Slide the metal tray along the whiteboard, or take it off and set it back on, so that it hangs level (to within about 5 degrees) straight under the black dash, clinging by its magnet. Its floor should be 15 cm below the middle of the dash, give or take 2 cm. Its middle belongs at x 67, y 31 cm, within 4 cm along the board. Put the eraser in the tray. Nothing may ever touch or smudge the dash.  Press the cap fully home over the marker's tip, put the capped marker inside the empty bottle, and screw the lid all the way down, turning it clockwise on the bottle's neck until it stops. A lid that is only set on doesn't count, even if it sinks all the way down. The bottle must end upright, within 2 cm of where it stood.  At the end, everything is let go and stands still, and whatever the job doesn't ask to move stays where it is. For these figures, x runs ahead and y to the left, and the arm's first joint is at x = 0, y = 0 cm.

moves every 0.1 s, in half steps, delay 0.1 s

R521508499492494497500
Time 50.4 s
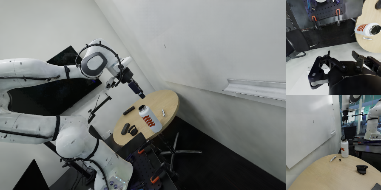C520 R455567415513599494484508598087e348468361

R542516500485488493500
R571524501475480488500
R592530502470476487500
R585528504473482490500
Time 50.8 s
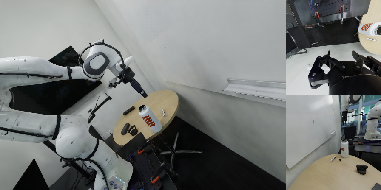C520 R460568414517598487478516596087e351466364

R590530504473482490500
R596532504472480488500
R585526506476482487500
R588530504475482488500
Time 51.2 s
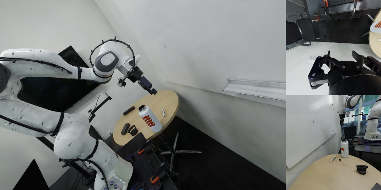C520 R471573414524594475469532589087e362463372

R592530499472480486500
R579524498477482488500
R582528492476482487460
R588530487475480486460
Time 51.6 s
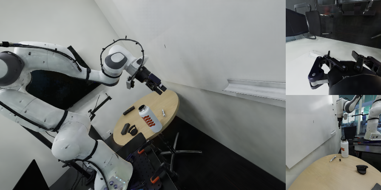C520 R482577412533588465462546580086e374461377

R576526489479482487460
R577530484479482487460
R581532479476478487470
R571526481480482489479
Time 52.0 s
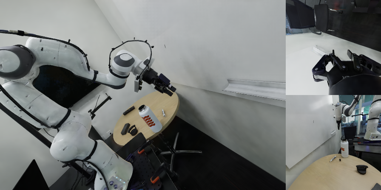C520 R492580408542580457457559568052e385461380

R571530475479482487489
R577530470476480487500
R567524471479482487500
R570528465476482487500
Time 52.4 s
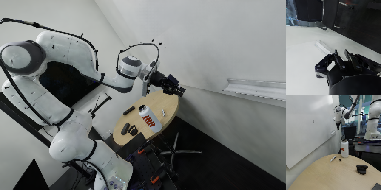C520 R502585404552572453453569555035e395462380

R577528461472482486500
R568524464476484487500
R572528462476482487500
R578530460475480486500
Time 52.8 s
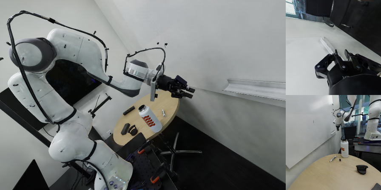C520 R512589398562561450452579538035e406465380

R568524464477484486500
R571528461477482486500
R577528458475480486500
R568524464477482486500
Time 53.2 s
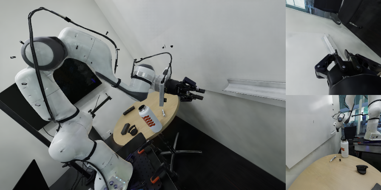C520 R520593392569551449454586523035e414468379

R571528461477482486500
R575530460475480486500
R568524467477482486500
R564524468479484487500
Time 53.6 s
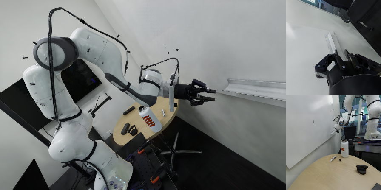C520 R529597386578540451458590506035e423473378

R558522474482486487500
R554516478483486489500
R547514479486488489500
R538508485490490490500
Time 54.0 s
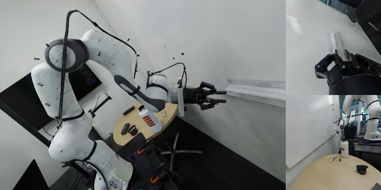C520 R537601381583532453461592493035e431478378

R531506489492492491500
R527502490493492490500
R526500492494492491500
R523500492494492491500
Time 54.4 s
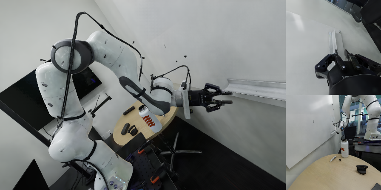C520 R541603379586527456464592486035e435481377

R523500492494494491500
R523500492494494491500
R520500495496496493500
R514498497499496493500
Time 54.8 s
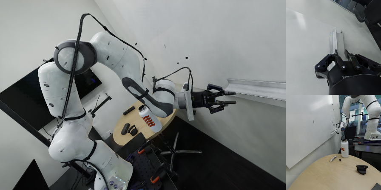C520 R543603378587524457466592483035e436483377

R511496500500498494500
R508492503
R507492501
R507492501
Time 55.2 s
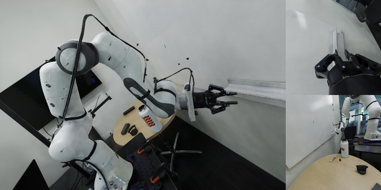C520 R544604377587523457466592482035e437484377

R504494501
R503496500
hold
hold
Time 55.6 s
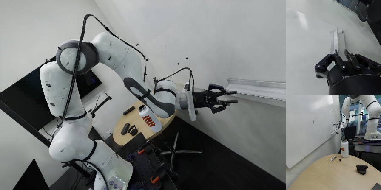C520 R545603378588522458468593482035e437484377

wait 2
R518502490
R537506483
R553510476
R558516474
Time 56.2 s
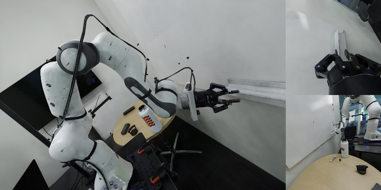C520 R548602376588520458470594481035e438485377

R545520481
R541520482
R537520483501498507500
R535518485501498507500
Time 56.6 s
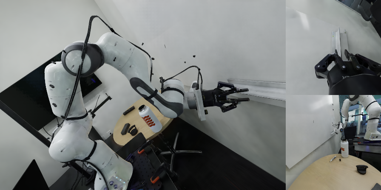C520 R554604373589519458471594482035e441488376

R527516488500498506500
R523514489
R521514490500500506500
R521514490501500507500
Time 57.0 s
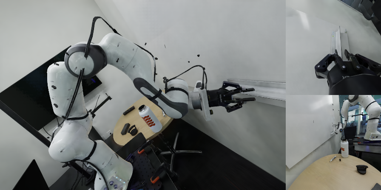C520 R558605371589519458471594481035e443490375

R521512490501500507500
R523512489501500507500
R518512490499500507500
R513510493499498507500
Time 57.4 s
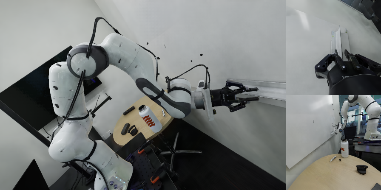C520 R560605370589519458471594482035e444491375

R507510496499498507500
R504508496500498508500
R503508497500500508500
R503506497500500508500
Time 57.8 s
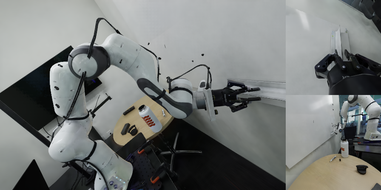C520 R561606370589520458471594482035e445492375

R501504496499500507500
hold
hold
R497500503
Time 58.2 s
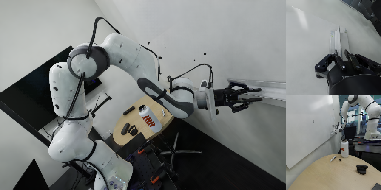C520 R562607369588522458468593482035e445492374

R499498504
R497498503
hold
R497498497
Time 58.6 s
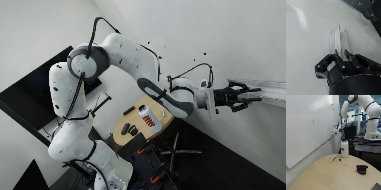C520 R562607370588522459468593482035e445492374

R497498497
R497498497
hold
hold
hold
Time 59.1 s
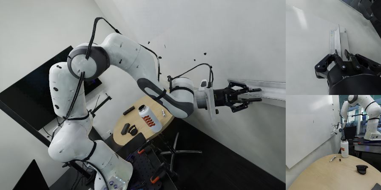C520 R562607370588522458468593482035e445492374

R500498500499500499465
R500498500499500499465
R500498500499500499467
R500498500500500497477
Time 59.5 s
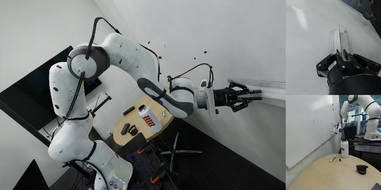C520 R561607370588522458468593482019e445492374

R500498500500500497486
R500498500500500497492
R500498500500500497492
R500498500500500497492
R500500500504498490492
R500504500507498482492
R501506501512498469492
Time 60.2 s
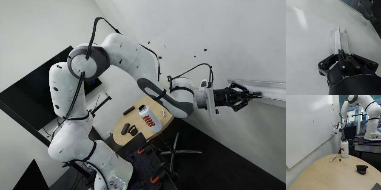C520 R562607370588522458469593482008e445492374

R503510500514498463492
R503514500517496461492
R503518500517496461491
R503520500517494461491
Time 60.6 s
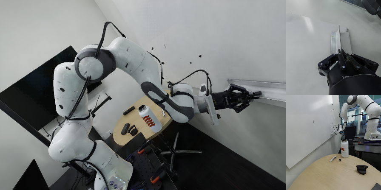C520 R562607370591509459484598487009e448496375

R503524500519494462491
R503528500519494462490
R501530499520494461490e534570534
R501532499520494461490e531576540
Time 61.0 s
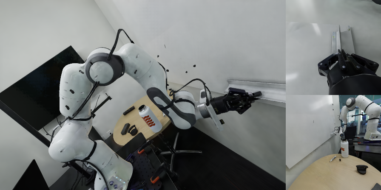C520 R562608370591494460505600495011e452504377

R501532499520494461490
R497532497517494463490
R494530494516496468490
R476532484512496477490
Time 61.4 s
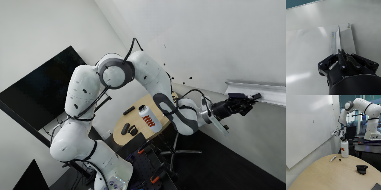C520 R561610370590481460521598502009e455512380

R468530484506496486492e507534533
R459514507503494494492e494506540
R447498526500494500492
R450478555500496503492
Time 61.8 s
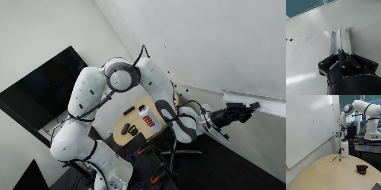C520 R554614367589476460528596505008e457516383

R454462570500498506492
R463448579501498507492
R474452559500500508492
R474452559498500510492
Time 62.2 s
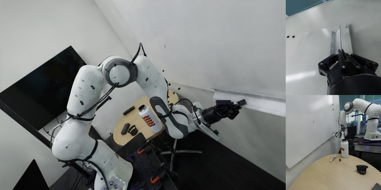C520 R549610379589477461527596505008e454512388

R474454559497500511492
R473454569496500513492
R477464556497500511492
R475464561498500513492
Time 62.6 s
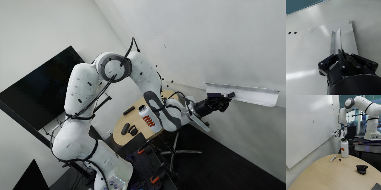C520 R546605387590479461525597504008e451507391

R475464563497500514492
R475460572498500516492e456444526
R481466558498500513492e462452521
R481462563498498513492
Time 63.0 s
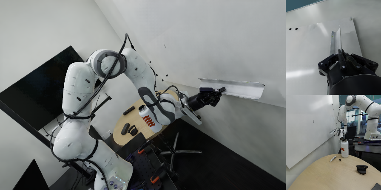C520 R543600396590481460522598503008e447502394

R480460571497498514492
R480458579497498514492
R485466565497498514492
R487464569497498514492
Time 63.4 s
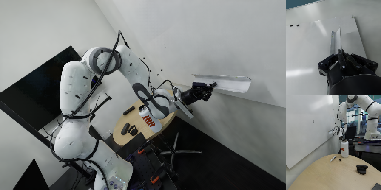C520 R538594407590484460518598502008e442497397

R485462573497498514492
R482458579497498514492
R488466568498496513492
R489462572498496513492
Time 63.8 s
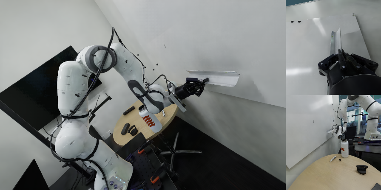C520 R535590416590487460515599501008e439493399

R492462575497496514492
R491456585496496516492
R497464571497496514492
R497462576498498513492
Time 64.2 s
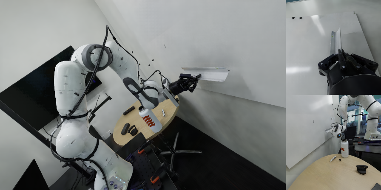C520 R531584426591490460511599499008e435489401

R496464582498498513492
R495462592497498514492
R501470578498498513492
R494474582498496513492e473488521
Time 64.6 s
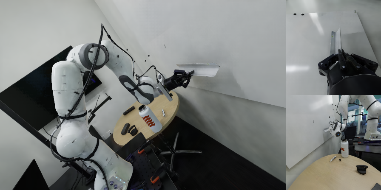C520 R528579435591492460508600498008e431487402

R491478585498496513492e474492522
R485478596498496516492
R494482582498496513492
R488488582498496513492
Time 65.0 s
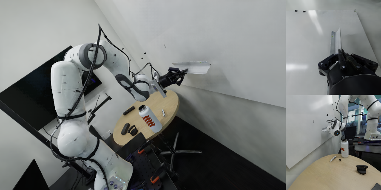C520 R522576446591495460504600497008e428486406

R482496582498498513492
R475500589497498514492
R484500575498498513492
R478510575497500511492
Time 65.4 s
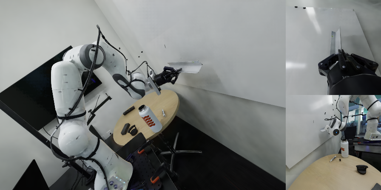C520 R517575455592499461500600496008e425486408

R473520572498500510492
R461530577497502511492
R470526563497502508492
R465526568497502508492
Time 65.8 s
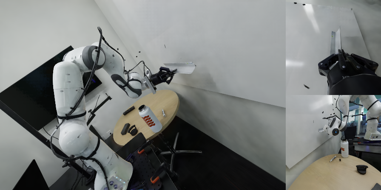C520 R511576464592502461495600495008e424488412

R463526568498502510492
R454528573498504510492
R464524560499504507492
R471516568499504507492
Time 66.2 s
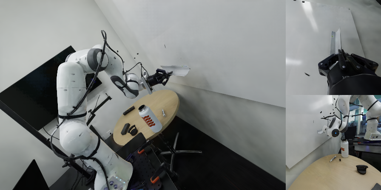C520 R502579474592506462491599494008e423491417

R480510571499504504492
R485506571499504504492e490538544
R488504565499504504492e490536541
R492506552
